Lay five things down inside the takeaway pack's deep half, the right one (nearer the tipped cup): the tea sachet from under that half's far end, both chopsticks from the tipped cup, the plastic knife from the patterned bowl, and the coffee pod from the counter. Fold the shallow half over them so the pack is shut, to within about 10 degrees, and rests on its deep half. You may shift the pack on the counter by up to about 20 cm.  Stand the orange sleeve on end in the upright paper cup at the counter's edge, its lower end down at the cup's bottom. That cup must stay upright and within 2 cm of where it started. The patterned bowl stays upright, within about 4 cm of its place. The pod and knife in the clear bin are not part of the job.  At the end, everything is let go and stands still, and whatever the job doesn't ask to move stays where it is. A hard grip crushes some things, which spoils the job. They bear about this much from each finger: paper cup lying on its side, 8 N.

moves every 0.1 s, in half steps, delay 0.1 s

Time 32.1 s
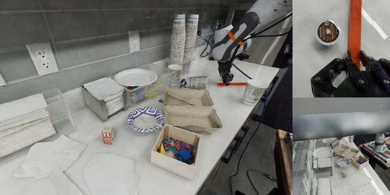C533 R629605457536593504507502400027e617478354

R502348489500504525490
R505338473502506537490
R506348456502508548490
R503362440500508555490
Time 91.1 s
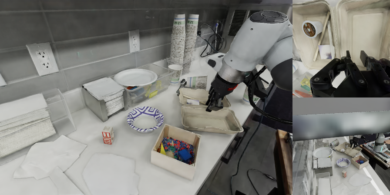C533 R565589370496595531476529407030e649454308

R493492418525500485500
R491492418525500487500
R492492439518502492500
R492494446516502492500
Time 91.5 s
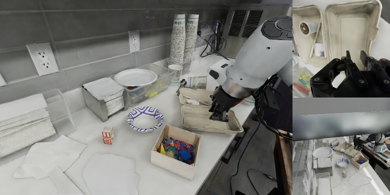C533 R564588358503591542481541411030e650454302

R493494454514502493500
R489494455514500493500
R486494458513500495500
R483494463511500496500
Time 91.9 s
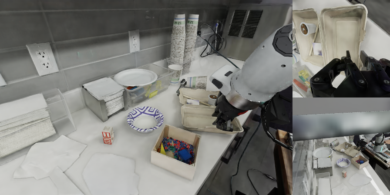C533 R564588352506588547484547413030e650454300

R483496470509502497500
R485496474508502497500
R485498474508502497500
R484502472508502497500
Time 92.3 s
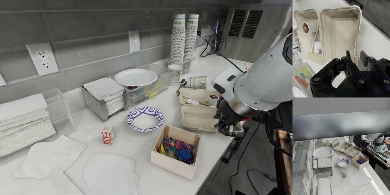C533 R564587347508585552486552416030e650454299

R484502472506502498500
R483504476
R485506482
R487506486
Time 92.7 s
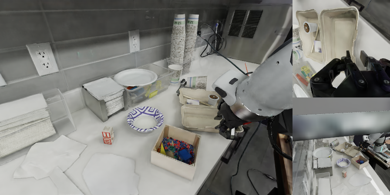C533 R563586345508584554487554417030e649454298

R487508487
R485508488
R485508488
R488506489
R491506492
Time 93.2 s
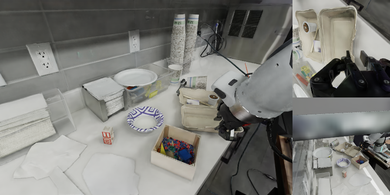C533 R562586344509584554486555417030e648454299

R495502498
hold
hold
R503498503
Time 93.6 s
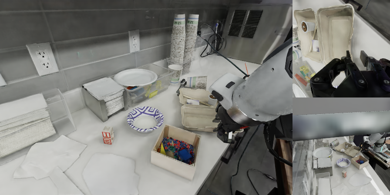C533 R561587343509584554486555417030e646454300

R503498503
R503498503
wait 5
R503514508506498500500
R503530514510500499500
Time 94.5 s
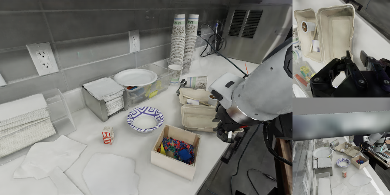C533 R561587343509583554486555418030e646454300

R506552523510500499500
R507570527508502497500
R507576532
R502576531
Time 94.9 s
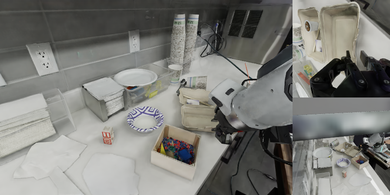C533 R563591348509579560487561422030e642455303

R498564524
R492552520494502500500
R489536510494502502500
R487526505494502502500
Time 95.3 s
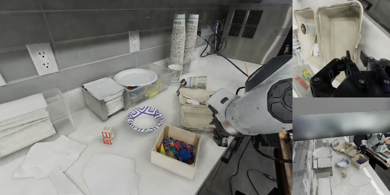C533 R565599352510578561488562423030e634456307

R487518498494502502469
R489514498494502502469
R489512498494502502472
R491512499494502502483
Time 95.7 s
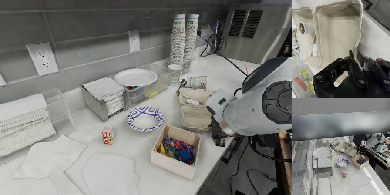C533 R564600352510579561487562422012e633456309

R493512498496502501493
R495510498496502501495
R497508497498500501495
R499506496498500501495
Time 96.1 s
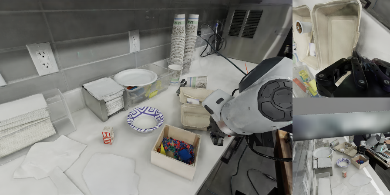C533 R563601353510580560486561422005e632456310

R501504496
R501504496
R501504496
R501504496
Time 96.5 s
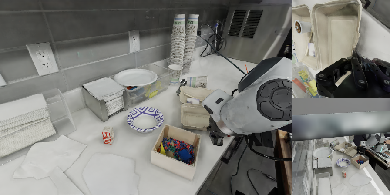C533 R563601353510580559486560422005e631456310

R501490496492500501495
R501474496484500501495
R502454495472498503495
R506434498464498506495
